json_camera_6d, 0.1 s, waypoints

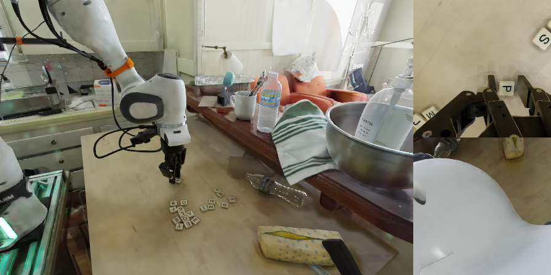R -110 138 728, -2 89 45, 38 -41 83, 32. Camera 472, 1 -89 -45
{"arm": {"position": [-0.110, 0.138, 0.728], "rotation": [-0.923, -0.190, 0.335, 0.385, -0.410, 0.827], "gripper": 0.032}}

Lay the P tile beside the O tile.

{"arm": {"position": [-0.100, 0.141, 0.731], "rotation": [-0.931, -0.174, 0.321, 0.365, -0.413, 0.834], "gripper": 0.032}}
